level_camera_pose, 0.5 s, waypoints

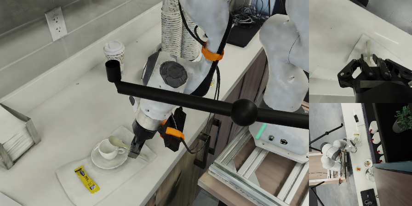R -77 689 534, -33 94 10, -24 2 -97, 42. Camera 729, -1 68 74, 100 2 0
R481672384467594510476502403042

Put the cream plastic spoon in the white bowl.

R481672382467594508476500403042
